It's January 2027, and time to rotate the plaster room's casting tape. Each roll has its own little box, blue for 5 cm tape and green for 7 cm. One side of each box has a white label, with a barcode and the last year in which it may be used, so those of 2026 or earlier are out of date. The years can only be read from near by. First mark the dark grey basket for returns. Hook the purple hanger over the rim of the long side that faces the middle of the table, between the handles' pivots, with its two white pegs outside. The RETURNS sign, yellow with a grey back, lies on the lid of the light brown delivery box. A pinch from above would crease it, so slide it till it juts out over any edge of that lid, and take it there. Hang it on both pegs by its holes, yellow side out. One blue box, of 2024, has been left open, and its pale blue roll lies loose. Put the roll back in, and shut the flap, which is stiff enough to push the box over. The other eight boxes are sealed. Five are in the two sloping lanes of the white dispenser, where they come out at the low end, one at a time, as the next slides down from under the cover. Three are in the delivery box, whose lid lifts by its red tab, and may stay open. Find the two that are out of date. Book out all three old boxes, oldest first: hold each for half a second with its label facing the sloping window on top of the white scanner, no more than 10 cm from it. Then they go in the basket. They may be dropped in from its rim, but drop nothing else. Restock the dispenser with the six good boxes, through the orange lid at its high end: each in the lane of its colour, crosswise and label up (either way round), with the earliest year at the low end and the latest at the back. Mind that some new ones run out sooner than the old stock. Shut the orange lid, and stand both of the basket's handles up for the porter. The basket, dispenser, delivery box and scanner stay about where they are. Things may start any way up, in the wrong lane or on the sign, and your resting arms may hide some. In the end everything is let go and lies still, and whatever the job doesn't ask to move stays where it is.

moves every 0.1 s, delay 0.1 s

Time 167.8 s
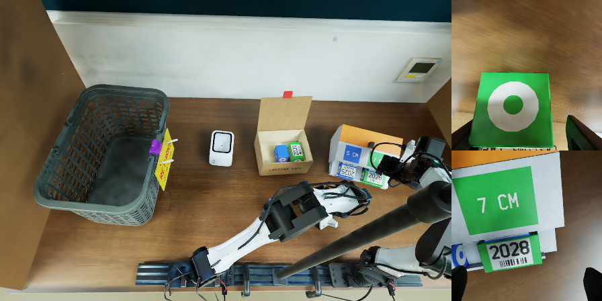C558 R654706357521587545590500457089 L581731343470580551414500448061

L504490493
L507484491
L510479492
L513471494501498495500
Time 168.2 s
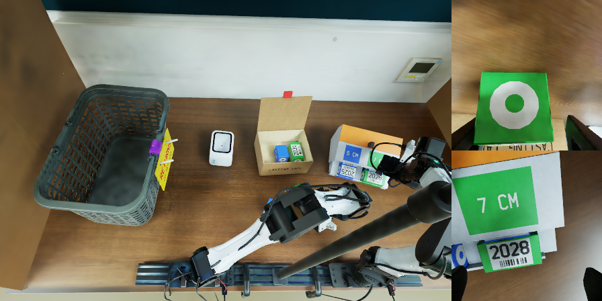C558 R654706357521587545590500457089 L580730341467580551413495450061

L514466495502497494500
L514462496502497493500
L514461496502497492500
L512471499502497492500
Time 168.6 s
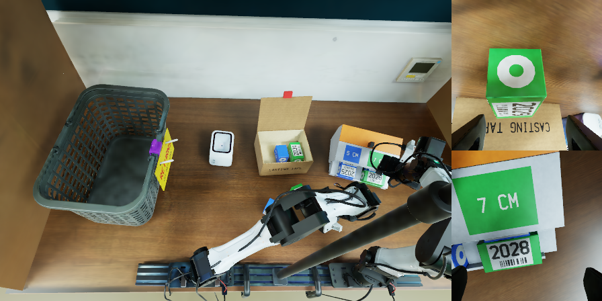C558 R654706357521587545590500457089 L581722338465579551413493451061

L511479501502497492500
L508484501501497493500
L507486501501497493500
L507487501501498493500
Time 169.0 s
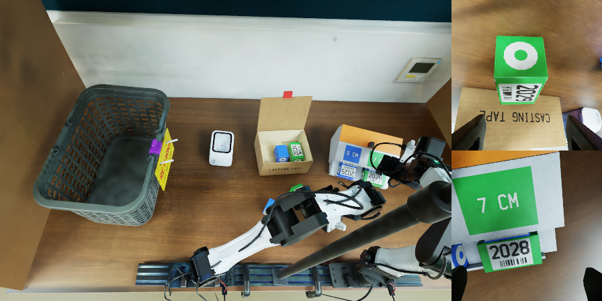C558 R654706357521587545590500457089 L583719338466579551413494450061

L506488500501498493500
L506488500501498494500
L506488500501498494500
L505489500500499495500
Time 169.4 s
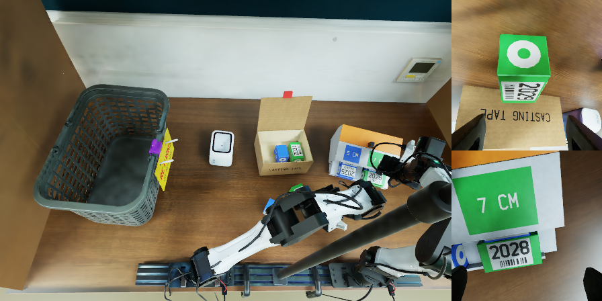C558 R654706357521587545590500457089 L583718338467579551414497449061

L502493499500499497500
L501496499
hold
hold
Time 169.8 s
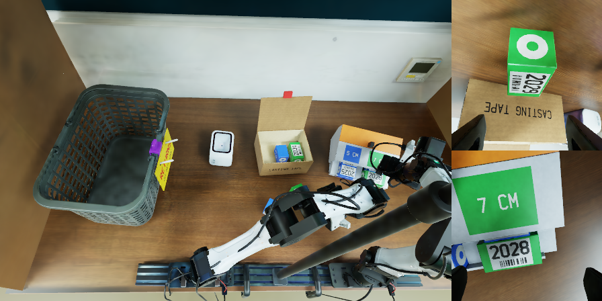C558 R654706357521587545590500457089 L584716338469580551414500448061

hold
L498496511498497497500
L497491522496493493500
L495487532495489489509
L489486541493486487509
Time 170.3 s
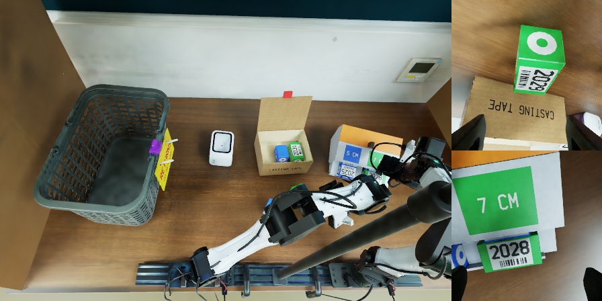C558 R654706357521587545590500457089 L586713341472583549417505445064

L490493531494490491505
L490494527493490490506
L489494528492489488506
L489492531491487485509
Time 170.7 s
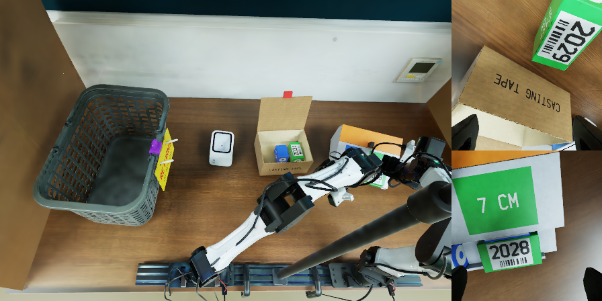C558 R654706357521587545590500457089 L583707353478588542426513434074

L484493535491484484506
L483497533491484484508
L485501528490484484506
L486504525490484483508
